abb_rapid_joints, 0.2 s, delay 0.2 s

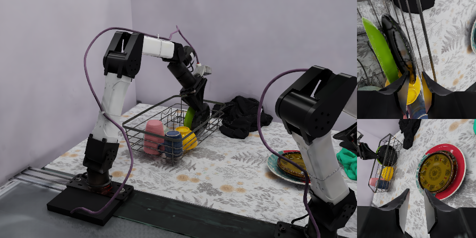R joints -46 62 34 -21 -70 4, 253 -338 181, 83 49 -26, 15 -65 -75, 26. L joints -12 115 100 -48 26 0, 434 140 144, 32 -51 -80, -37 -84 39, 22. Camera -684 -224 579, 86 35 -38, 37 -93 0
T_ROB_R: MoveAbsJ [-46.4,61.8,34.4,-21.3,-69.9,4.3], vmax, fine, tool0;
T_ROB_R: g_MoveTo 26.2;
T_ROB_L: MoveAbsJ [-12.0,115.2,100.2,-47.8,25.8,-0.3], vmax, fine, tool0;
T_ROB_L: g_MoveTo 22.3;

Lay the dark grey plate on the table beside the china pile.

T_ROB_R: g_MoveTo 26.1;
T_ROB_L: MoveAbsJ [-13.0,116.0,98.9,-46.7,24.4,-1.6], vmax, fine, tool0;
T_ROB_L: g_MoveTo 21.9;
